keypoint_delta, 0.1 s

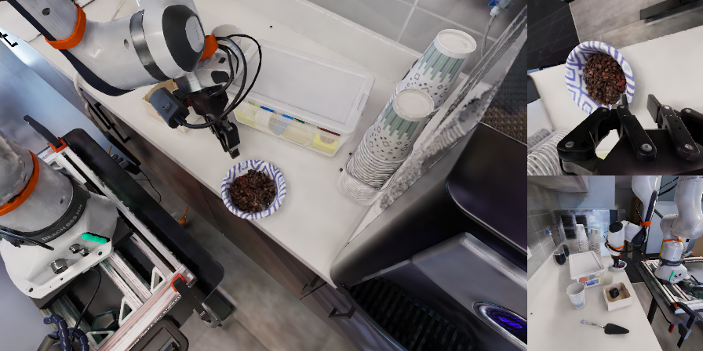R -80 557 353, 25 90 -35, -52 43 74, 33. Camera 636, -1 89 46, 100 1 0

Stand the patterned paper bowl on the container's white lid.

R501507495496502502501499495
